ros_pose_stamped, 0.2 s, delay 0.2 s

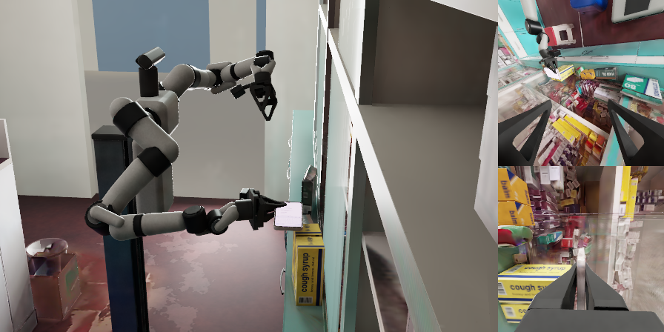R 425 -294 1100, 96 29 0, 1 0 100, 11. L 354 44 1284, 11 -60 -80, 17 80 -58, 88. Camera 456 -1762 1758, -8 94 -34, 100 9 0
right_pose: {position: {x: 0.4248, y: -0.2938, z: 1.1003}, orientation: {x: 0.422, y: 0.569, z: 0.569, w: 0.417}}
right_gripper: {position: 0.0111}
left_pose: {position: {x: 0.3542, y: 0.0435, z: 1.2835}, orientation: {x: 0.062, y: 0.946, z: -0.309, w: 0.079}}
left_gripper: {position: 0.0883}

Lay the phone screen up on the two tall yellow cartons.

right_pose: {position: {x: 0.4341, y: -0.2949, z: 1.1019}, orientation: {x: 0.422, y: 0.571, z: 0.568, w: 0.416}}
right_gripper: {position: 0.0000}
left_pose: {position: {x: 0.3541, y: 0.0433, z: 1.2834}, orientation: {x: 0.062, y: 0.946, z: -0.310, w: 0.079}}
left_gripper: {position: 0.0900}
